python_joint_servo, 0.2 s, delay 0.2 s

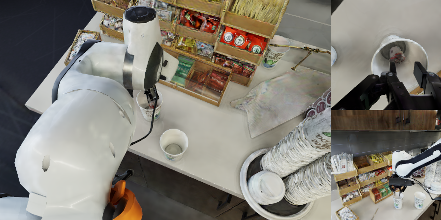R joints -2 8 19 -116 -3 126 59, 557 171 127, 1 1 -100, 66 75 1, 34. Camera 196 -82 848, 41 22 -88, 46 -89 0
arm.servo_j([-0.034, 0.142, 0.339, -2.032, -0.049, 2.197, 1.036])
arm.gripper.move(0.034)

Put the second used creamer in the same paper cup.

arm.servo_j([0.020, 0.098, 0.380, -1.983, -0.051, 2.089, 1.200])
